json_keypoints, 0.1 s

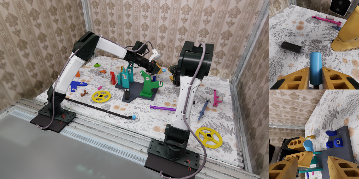R 428 -188 140, 64 72 -27, -3 -33 -94, 40. L 451 -123 130, 23 -87 -43, -94 -32 14, 16. Camera -405 -304 598, 76 31 -58, 38 -92 0
{"right": {"points": [351.8, -274.6, 172.8, 429.1, -178.1, 168.6, 427.5, -198.2, 111.6]}, "left": {"points": [423.1, -18.8, 181.1, 434.6, -129.2, 132.0, 468.0, -117.8, 127.1]}}

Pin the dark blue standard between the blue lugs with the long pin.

{"right": {"points": [351.8, -274.6, 172.8, 429.1, -178.2, 168.5, 427.6, -198.2, 111.8]}, "left": {"points": [422.3, -19.1, 179.3, 440.5, -126.5, 128.2, 459.2, -120.2, 125.4]}}
